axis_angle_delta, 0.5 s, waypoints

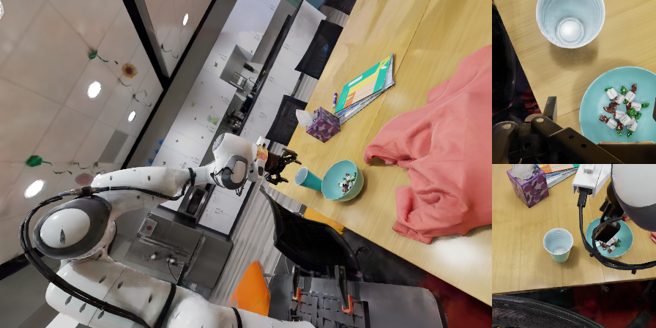R 532 -24 214, 23 16 -96, 56 -83 -1, 88. Camera 80 -564 568, 56 80 -22, 24 -42 -88

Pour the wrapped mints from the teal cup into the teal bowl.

position: -0.3 -0.1 0.8; rotation: -0.90 -0.05 -0.42 0.4; gripper: 8.8
